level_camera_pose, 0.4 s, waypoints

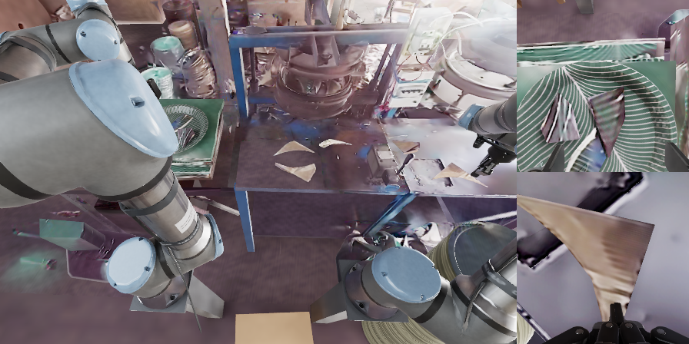R 823 760 519, 0 100 0, 68 0 74, 0. L -400 497 629, 1 100 0, -100 1 6, 87. Camera 760, -2 81 58, 100 3 0
R706690380500600500568500574000 L400624407501600500400501506087

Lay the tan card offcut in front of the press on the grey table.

R705690380500600500568500573040 L400624407501600500400501506088
